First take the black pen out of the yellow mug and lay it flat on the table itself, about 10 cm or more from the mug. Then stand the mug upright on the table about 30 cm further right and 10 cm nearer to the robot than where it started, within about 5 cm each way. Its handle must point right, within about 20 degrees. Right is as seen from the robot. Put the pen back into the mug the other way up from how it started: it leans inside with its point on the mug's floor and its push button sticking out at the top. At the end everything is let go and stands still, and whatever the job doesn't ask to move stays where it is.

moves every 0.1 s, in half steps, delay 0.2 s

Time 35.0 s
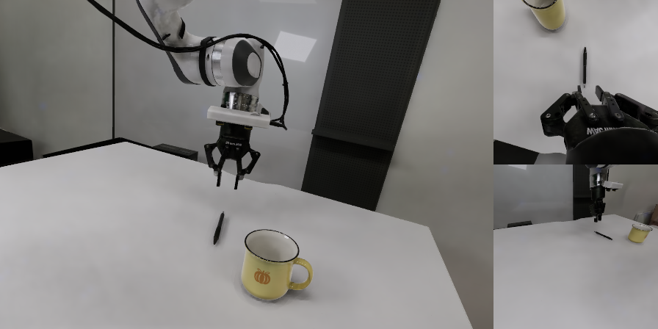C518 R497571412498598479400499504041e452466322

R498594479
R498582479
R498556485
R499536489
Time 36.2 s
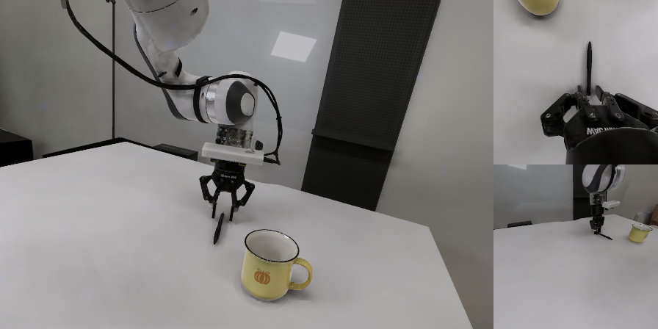C518 R497590408499598478400500504041e453473323

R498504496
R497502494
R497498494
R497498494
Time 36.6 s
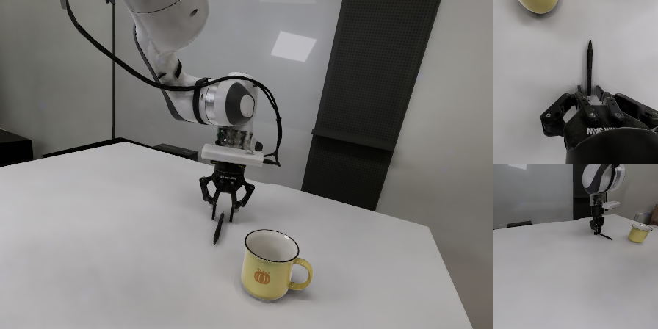C518 R497591408499598479400500504041e453473323

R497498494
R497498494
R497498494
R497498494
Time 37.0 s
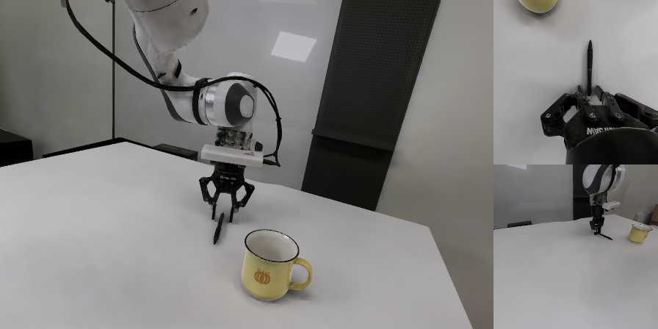C518 R497591408499598479400500504041e453472323

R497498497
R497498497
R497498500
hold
